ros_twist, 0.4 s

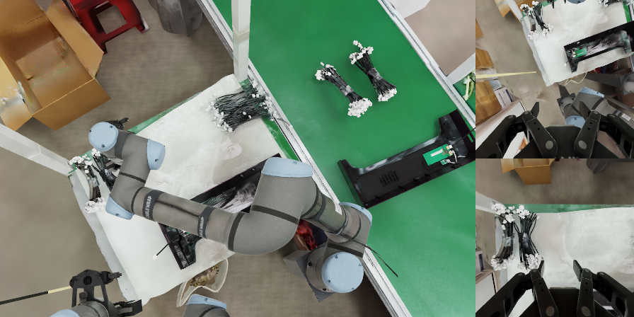R 639 133 149, 0 0 -100, 1 -100 0, 65. L 241 296 419, 0 0 -100, -34 -94 0, 87. Camera 216 -30 1421, 20 -11 -97, -49 -87 0

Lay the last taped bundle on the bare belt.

right_twist: {linear: {x: 0.025, y: 0.144, z: 0.001}, angular: {x: 0.00, y: 0.00, z: 0.00}}
right_gripper: {position: 0.065}
left_twist: {linear: {x: 0.000, y: 0.000, z: 0.000}, angular: {x: 0.00, y: 0.00, z: 0.00}}
left_gripper: {position: 0.088}
